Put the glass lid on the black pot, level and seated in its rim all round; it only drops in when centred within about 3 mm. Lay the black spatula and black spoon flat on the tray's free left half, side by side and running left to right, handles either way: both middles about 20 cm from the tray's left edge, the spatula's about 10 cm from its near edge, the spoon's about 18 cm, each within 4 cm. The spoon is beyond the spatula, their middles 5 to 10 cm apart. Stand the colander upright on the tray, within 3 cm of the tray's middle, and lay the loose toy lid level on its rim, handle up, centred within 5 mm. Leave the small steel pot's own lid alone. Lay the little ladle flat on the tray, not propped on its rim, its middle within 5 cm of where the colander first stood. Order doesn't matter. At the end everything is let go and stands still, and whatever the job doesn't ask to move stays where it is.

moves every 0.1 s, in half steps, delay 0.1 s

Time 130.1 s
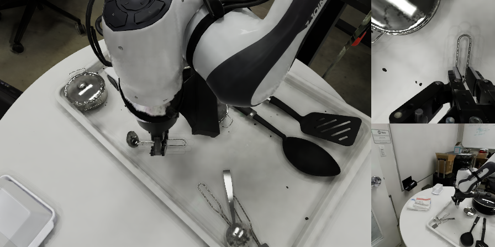C563 R486627303499600499494499400015e564492360

R512502445500590496490
R517518439500572496490
R523532432500554496490
R524536442500534494490
R522534450500522494490
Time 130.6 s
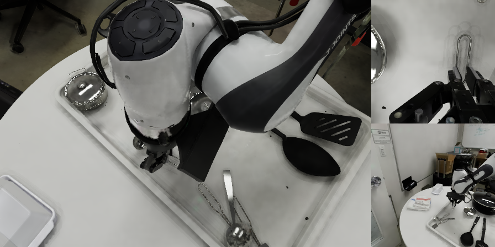C563 R489628294498600499453499412015e568497355

R514522467500514496490
R506508479500510496490
R505498486500510496490
R505494488500508494490
R507496489500508494490
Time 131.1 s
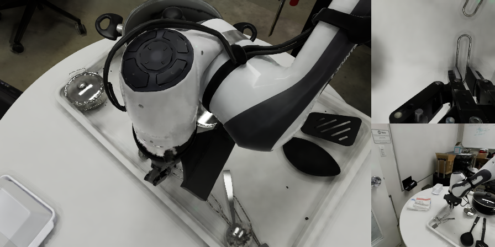C563 R490632290498600499449498414015e569503354

R507496489500508494490
R505496492500506494490
R504498494
hold
hold
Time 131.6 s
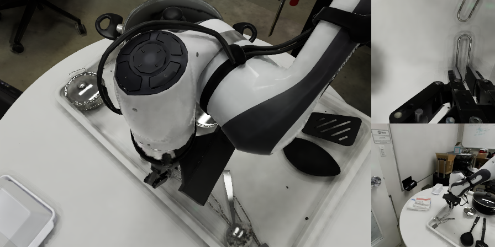C563 R491632289500600499447500415015e569504355

hold
hold
hold
hold
hold
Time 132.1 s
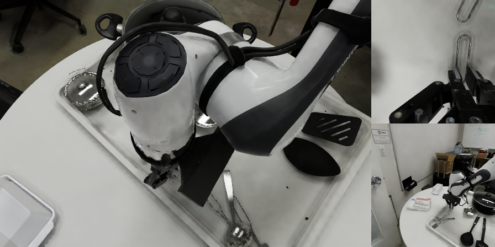C563 R491632289501600499446500416015e569505355

hold
hold
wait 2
R502498500500500500540
R502498500500500500540
R513478511500500500540
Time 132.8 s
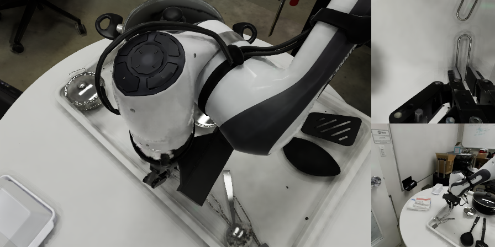C563 R491632289501600499446500416020e569504355

R524458520500500500540
R541418537500500500540
R558382550500498500540
R575362561500498500535
R587354570500498500526
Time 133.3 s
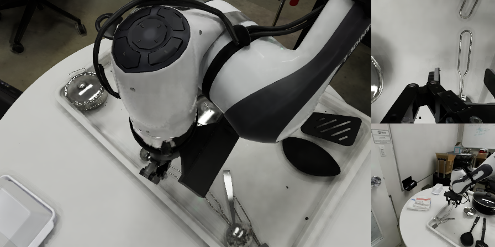C563 R492624292500600499445499416066e570494354

R583374568502498500517
R573398565502496500508
R554434554
R535464544
R522484532
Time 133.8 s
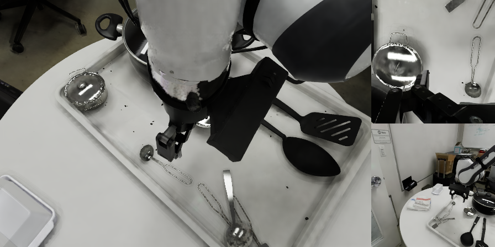C563 R502605298502600499445501416088e575470356

R514494523
R509496517
R509494513
R509496511
R507496508
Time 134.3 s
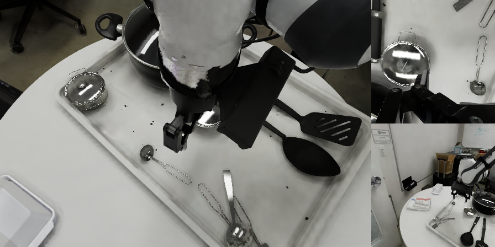C563 R503604300500600499446500416088e577466356

R502498504
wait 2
R498504498
R498504498
R498504498
R498504498
R498504498
R498504498
R498504498
R498504498
R498504498
R498504498
R498504498
R498504498
R498502496
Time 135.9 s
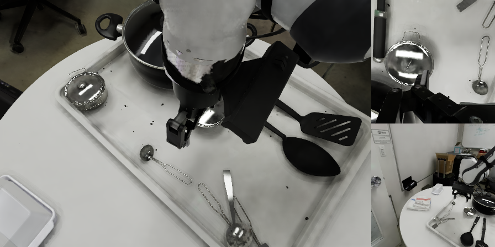C563 R504604302500600500446500416088e578465356

R498502496
R498500496
R498500496
hold
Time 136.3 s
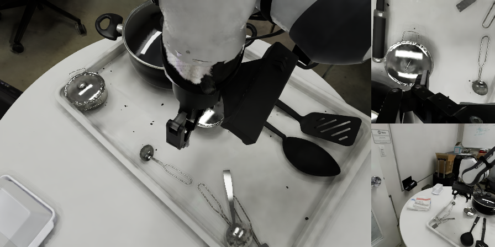C563 R504604301500600500447500416088e578465356

done
